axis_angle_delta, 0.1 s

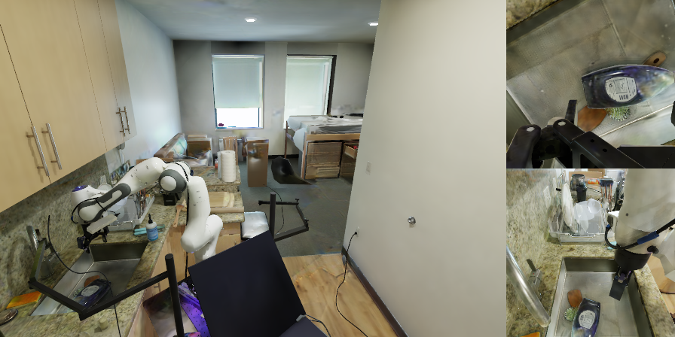R 375 418 348, 0 -1 -100, -45 89 0, 89. Camera -927 480 1156, 70 -62 -34, -66 -75 0

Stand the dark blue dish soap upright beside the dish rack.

position: -0.4 1.9 -2.6; rotation: 0.18 -0.10 0.98 16.0; gripper: 8.3
